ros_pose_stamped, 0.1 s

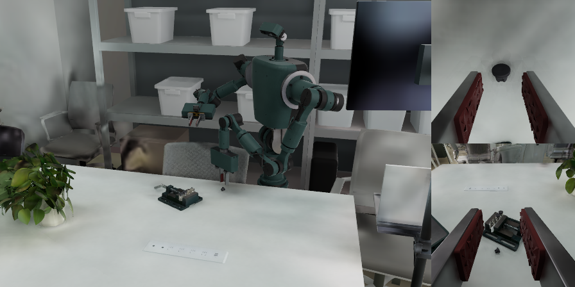R 397 -62 283, 49 82 -30, 86 -52 0, 25. L 308 110 51, -1 1 -100, -32 95 1, 28. Camera 939 1742 870, -32 -88 -34, -94 34 0
right_pose: {position: {x: 0.3968, y: -0.0617, z: 0.2830}, orientation: {x: -0.701, y: -0.395, z: -0.517, w: 0.292}}
right_gripper: {position: 0.0254}
left_pose: {position: {x: 0.3076, y: 0.1102, z: 0.0507}, orientation: {x: 0.160, y: -0.987, z: -0.006, w: 0.004}}
left_gripper: {position: 0.0278}

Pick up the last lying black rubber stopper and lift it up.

right_pose: {position: {x: 0.3967, y: -0.0617, z: 0.2830}, orientation: {x: -0.701, y: -0.394, z: -0.517, w: 0.292}}
right_gripper: {position: 0.0257}
left_pose: {position: {x: 0.3056, y: 0.1107, z: 0.0490}, orientation: {x: 0.158, y: -0.987, z: -0.006, w: 0.005}}
left_gripper: {position: 0.0271}
